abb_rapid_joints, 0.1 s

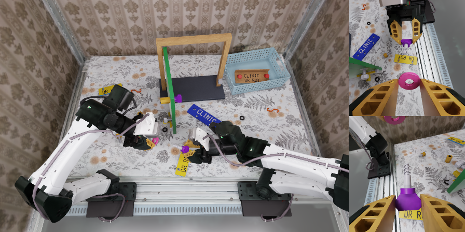R joints 58 56 28 -1 -23 -5, 114 -1 176, 9 89 -44, 98 -16 -12, 33. L joints -31 61 68 -77 38 61, 124 117 252, -8 -67 -74, -99 12 0, 31. Camera -181 22 950, 49 3 -87, 0 -100 -3
T_ROB_R: MoveAbsJ [58.2,56.4,28.5,-0.6,-23.4,-4.8], vmax, fine, tool0;
T_ROB_R: g_MoveTo 33.1;
T_ROB_L: MoveAbsJ [-30.5,61.5,67.9,-76.8,38.3,60.9], vmax, fine, tool0;
T_ROB_L: g_MoveTo 30.8;

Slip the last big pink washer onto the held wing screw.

T_ROB_R: MoveAbsJ [58.9,56.1,30.1,6.5,-26.4,-4.6], vmax, fine, tool0;
T_ROB_R: g_MoveTo 0.0;
T_ROB_L: MoveAbsJ [-33.6,58.9,68.6,-72.3,41.8,54.0], vmax, fine, tool0;
T_ROB_L: g_MoveTo 0.0;
